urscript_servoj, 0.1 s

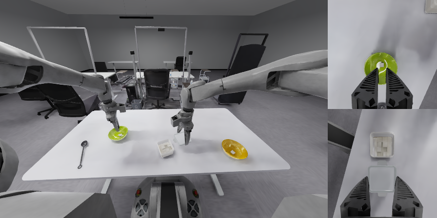R joints 32 -36 -117 -111 27 -46 57, 322 -102 88, 0 0 -100, 93 36 0, 100. L joints -44 48 144 -79 -47 33 -54, 402 391 92, 0 0 -100, -93 -36 0, 28. Base. Camera -114 27 615, 84 1 -55, 1 -100 0
servoj([0.5593, -0.6349, -2.0434, -1.9337, 0.4678, -0.7962, 1.0015]) # right
rq_move(42) # right
servoj([-0.7744, 0.8342, 2.5050, -1.3867, -0.8142, 0.5714, -0.9468]) # left
rq_move(196) # left
set_base([0.000, 0.000, 0.0000])

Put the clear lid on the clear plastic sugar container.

servoj([0.5563, -0.6210, -2.0355, -1.9352, 0.4744, -0.8212, 0.9975]) # right
rq_move(51) # right
rq_move(195) # left
